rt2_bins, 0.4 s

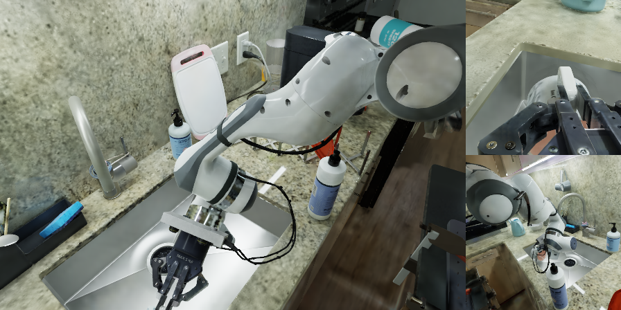R 611 259 171, -9 93 -36, 99 13 8, 16. Camera 369 401 795, 37 -66 -65, -87 -49 0

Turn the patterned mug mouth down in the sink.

0 130 115 116 140 132 121 255
